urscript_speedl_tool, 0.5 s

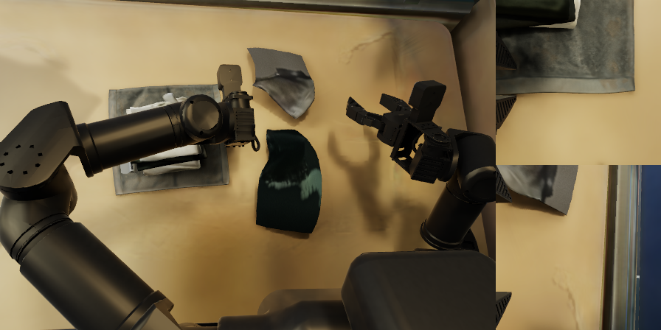R 374 700 322, -17 66 73, 98 6 17, 87. L 18 804 261, -16 98 14, 98 15 11, 27. Camera 846, 11 97 20, 99 -11 0

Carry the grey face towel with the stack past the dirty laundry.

speedl(in_tool([0.004, -0.118, -0.012, 0.11, -0.30, 0.11]), a=5) # right
rq_move(116) # right
speedl(in_tool([0.022, -0.030, -0.126, -0.02, 0.00, 0.00]), a=5) # left
rq_move(188) # left
